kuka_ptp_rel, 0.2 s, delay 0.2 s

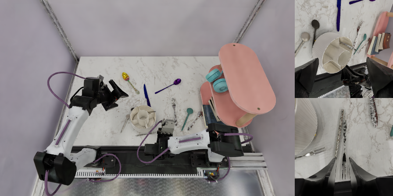R joints 86 96 49 -47 54 95, 132 -61 51, 80 -7 -59, -11 -99 -3, 24. L joints -10 64 56 -39 22 -47, 273 171 213, 56 -48 -68, 26 -68 69, 86. Camera -144 24 956, 50 1 -87, 0 -100 -1

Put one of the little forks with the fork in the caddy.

R: PTP_REL {A1 -0.18, A2 -0.23, A3 -0.18, A4 0.31, A5 -0.04, A6 -0.34}
R: GRIP(25.0)
